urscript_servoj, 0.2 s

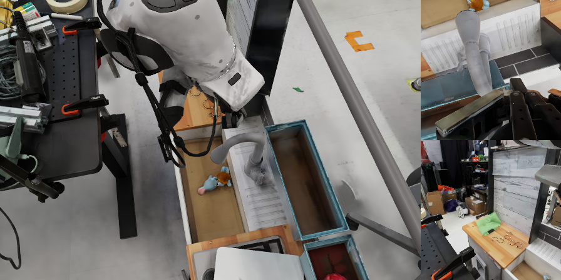R joints -36 40 15 -107 1 163 -13, 665 -239 400, 33 4 -94, 22 97 12, 2. Camera 549 -570 959, 7 45 -89, 99 -16 0
servoj([-0.6313, 0.6988, 0.2702, -1.8704, 0.0151, 2.8457, -0.2245])
rq_move(248)

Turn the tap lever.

servoj([-0.7194, 0.6776, 0.3352, -1.8701, 0.1544, 2.8083, -0.1685])
rq_move(132)
